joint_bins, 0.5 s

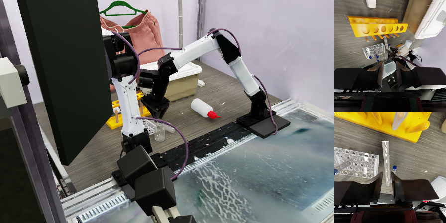R joints 63 126 100 -50 14 43, 218 95 48, 32 11 -94, 32 -95 0, 27. L joints 0 104 100 -81 31 -13, 317 211 210, 7 -52 -85, 18 -83 52, 37. Camera -684 659 723, 71 -48 -52, -57 -82 0

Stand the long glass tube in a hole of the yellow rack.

128 131 116 145 128 128 77 128 128 128 128 128 128 109
